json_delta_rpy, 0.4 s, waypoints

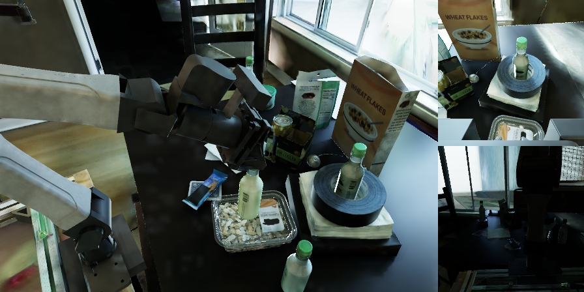R 324 -95 243, 82 -23 -53, -27 -96 0, 23. Camera 56 -397 634, 39 64 -66, 84 -54 -2

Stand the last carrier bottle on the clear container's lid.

{"arm": {"position": {"x": 5.0, "y": -2.9, "z": -3.4}, "rotation": {"roll": -0.7, "pitch": -2.4, "yaw": -0.5}, "grip": 0.01}}
